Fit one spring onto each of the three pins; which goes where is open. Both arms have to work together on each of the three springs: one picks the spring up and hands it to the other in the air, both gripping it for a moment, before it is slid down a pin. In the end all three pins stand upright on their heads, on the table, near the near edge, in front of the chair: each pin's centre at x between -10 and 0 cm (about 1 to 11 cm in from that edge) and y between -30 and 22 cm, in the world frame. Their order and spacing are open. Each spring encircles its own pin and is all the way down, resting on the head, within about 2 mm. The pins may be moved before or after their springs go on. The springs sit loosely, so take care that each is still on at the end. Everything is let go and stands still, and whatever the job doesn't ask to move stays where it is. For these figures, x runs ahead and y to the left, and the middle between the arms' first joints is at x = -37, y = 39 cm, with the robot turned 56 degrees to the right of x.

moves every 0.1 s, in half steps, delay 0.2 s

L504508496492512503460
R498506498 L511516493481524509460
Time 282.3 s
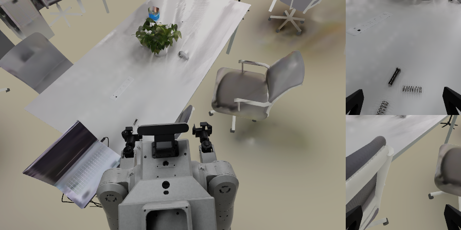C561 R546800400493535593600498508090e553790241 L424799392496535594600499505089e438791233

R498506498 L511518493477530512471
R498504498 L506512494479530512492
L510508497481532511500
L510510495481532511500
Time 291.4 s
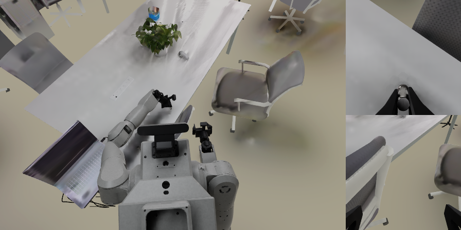C561 R546800400493535593600498508090e553790241 L491826453553585505510500400012e415765354

L504516498
L508516497
L508510497
L508506497
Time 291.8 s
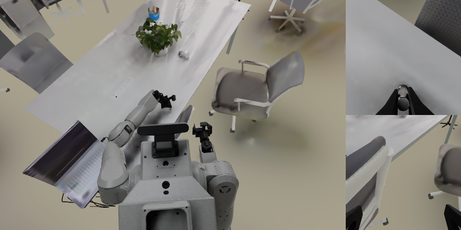C561 R546800400493535593600498508090e553790241 L491829454553585505510500400012e416765354

L506504498
L506502498
L506500498
L504500498
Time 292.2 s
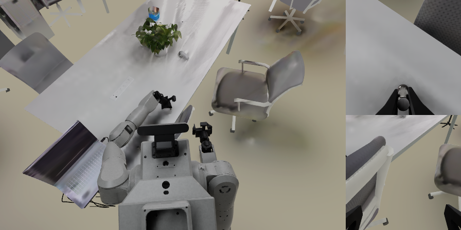C561 R546800400493535593600498508090e553790241 L491831454553585505509500400012e417765354

L506500498
L506500498
L504500498
hold
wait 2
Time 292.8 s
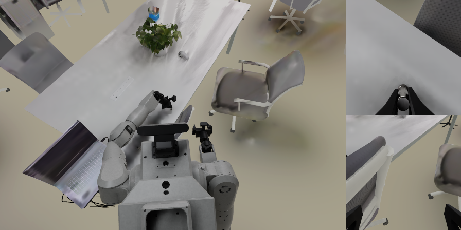C561 R546800400493535593600498508090e553790241 L492831454553585505509500400012e417765354

L500500498500500500536
L500500498500500500536
L498502500500500500529
L500500500500500500510
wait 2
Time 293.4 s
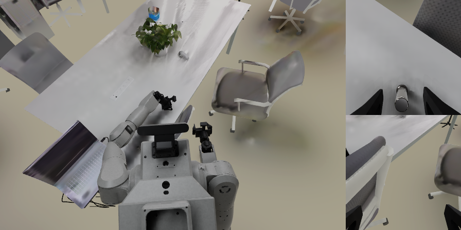C561 R546800400493535593600498508090e553790241 L492831453553585505509499400045e417766354

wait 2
L496474502
L494448502
L494432500
L484428505502502502500
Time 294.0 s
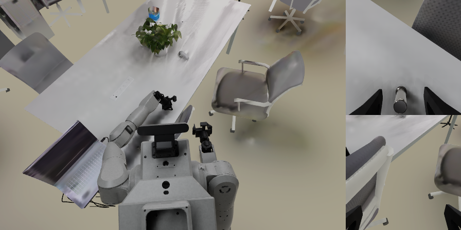C561 R546800400493535593600498508090e553790241 L493829453553585504509499400046e416765354

L470438500510516507500
L462448493515528511500
L449462486519532515500
L441468486519532515500
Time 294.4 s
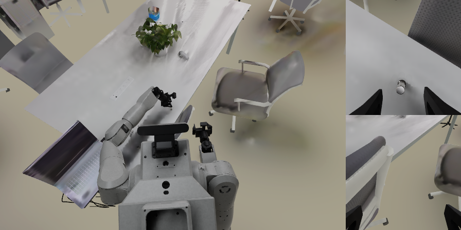C561 R546800400493535593600498508090e553790241 L492817452552585504505502400046e411762355

L435478481519532515500
L433482479517532515500
L434486477517532515500
L435490479517532515500
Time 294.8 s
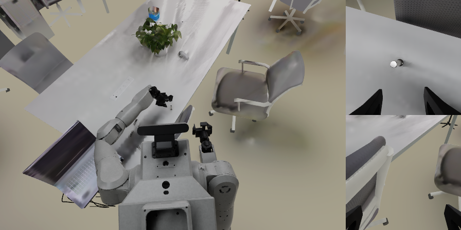C561 R546800400493535593600498508090e553790241 L481811448544590505477516404046e399757354

L435490479519532515500
L436492477519532515500
L434494477517532513500
L434496477517532515500
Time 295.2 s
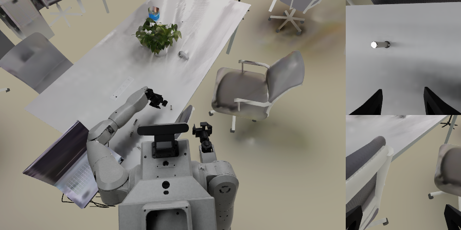C561 R546800400493535593600498508090e553790241 L470809443536593507453524415046e388753351

L433498479519532515500
L436498477519532513500
L436498477519530513500e451488462
L434500477517530515500e451488460
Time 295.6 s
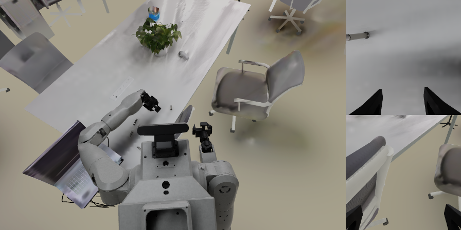C561 R546800400493535593600498508090e553790241 L459809439529595511432528432046e378749346

L438506475517532515500
L438512471517532515500
L436510471517532515500
L434508473517530515500
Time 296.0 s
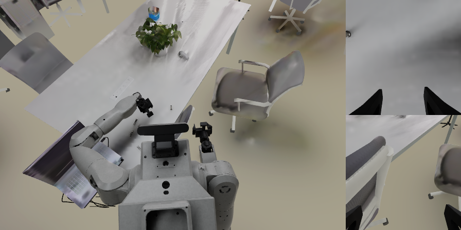C561 R546800400493535593600498508090e553790241 L448809435523596519416529454046e369746339

L434510473517530515500
L438514471517532513500
L438518471515532515500
L436518471515530515500
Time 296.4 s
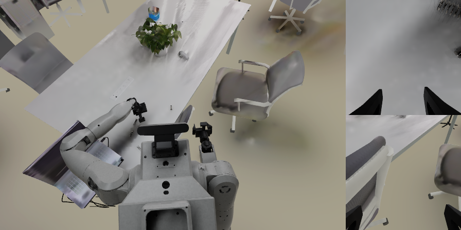C561 R546800400493535593600498508090e553790241 L437810430518594527405524479046e360742331

L438520473517530515500
L438522471517532515500
L440528471515532515500
L444530472515530515500
